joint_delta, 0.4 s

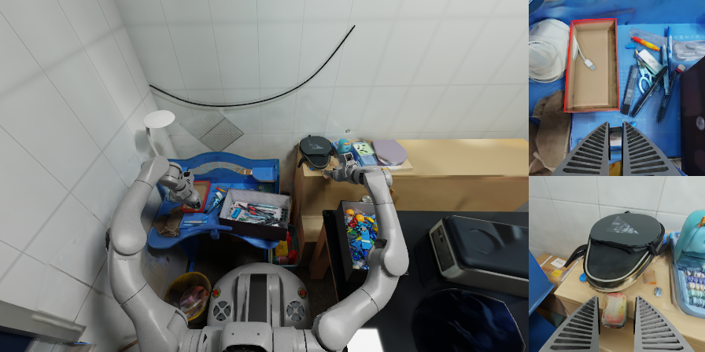R joints 29 -59 -69 -67 64 -67 25, 761 -389 190, 73 23 -65, 30 -95 1, 51. L joints -70 34 145 -60 -163 78 31, 589 313 117, 24 0 -97, -3 -100 0, 18. Camera -73 -59 1041, 69 2 -73, 0 -100 -2

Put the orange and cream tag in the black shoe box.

R513509471505576502419499 L500500500500500500500494
